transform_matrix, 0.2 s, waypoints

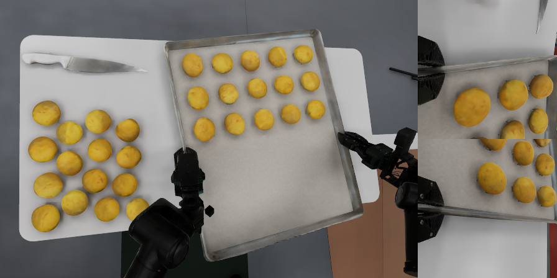R 564 -494 25, 60 29 -75, 29 -95 -14, 8. L 508 77 22, 66 -5 -75, 7 -99 12, 8. Camera 449 196 857, 11 -23 -97, -2 -97 23
right matrix: 0.746 0.290 0.599 0.564 0.134 -0.947 0.292 -0.494 0.652 -0.137 -0.746 0.025; gripper: 0.008
left matrix: 0.749 0.068 0.659 0.508 0.132 -0.990 -0.048 0.077 0.649 0.123 -0.751 0.022; gripper: 0.008

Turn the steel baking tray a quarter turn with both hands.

right matrix: 0.736 0.275 0.618 0.558 0.120 -0.952 0.281 -0.498 0.666 -0.132 -0.734 0.041; gripper: 0.000
left matrix: 0.739 0.049 0.672 0.511 0.124 -0.990 -0.063 0.074 0.663 0.130 -0.738 0.038; gripper: 0.000
